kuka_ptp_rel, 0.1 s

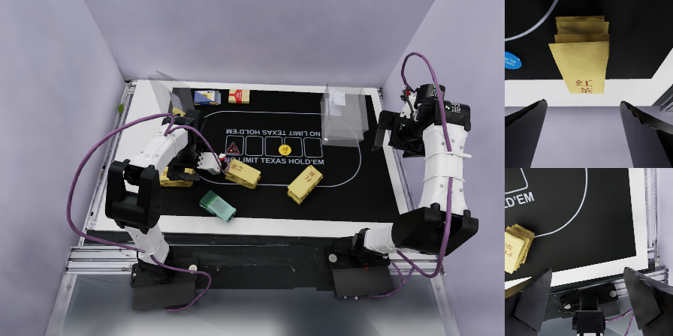R joints -18 80 89 -76 -1 0, 254 -389 252, 39 -12 -91, -31 -95 -1, 86. L joints -19 103 78 -66 -9 81, 322 266 106, 5 17 -98, -99 14 -2, 86. Camera -147 67 933, 48 -6 -88, -8 -100 2

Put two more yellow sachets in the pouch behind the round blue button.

R: GRIP(86.2)
L: PTP_REL {A1 0.06, A2 0.38, A3 -0.58, A4 1.47, A5 0.30, A6 -0.20}
